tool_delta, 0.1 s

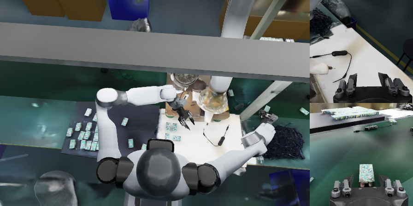R 907 1271 608, 50 47 73, 83 -1 -56, 59. L 257 1099 404, 56 69 -46, -63 0 -77, 49. Camera 1270, 1 89 46, 100 -2 0

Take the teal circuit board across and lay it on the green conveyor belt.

R509501475500500501501 L500500500500500500501
